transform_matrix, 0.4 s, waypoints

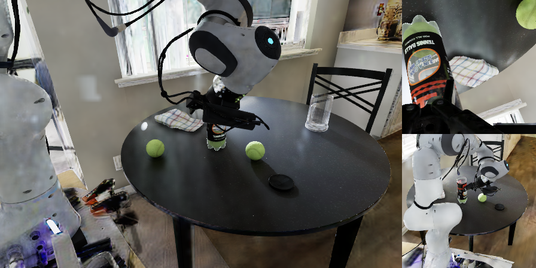R 480 -58 203, 16 72 -68, -83 47 30, 88. Camera 10 -572 490, 59 67 -46, 74 -67 -4
matrix: -0.534 -0.831 0.160 0.480 -0.516 0.469 0.717 -0.058 -0.670 0.300 -0.679 0.203; gripper: 0.088

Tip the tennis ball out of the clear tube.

matrix: -0.116 -0.890 0.440 0.564 -0.228 0.455 0.861 -0.064 -0.967 -0.001 -0.256 0.165
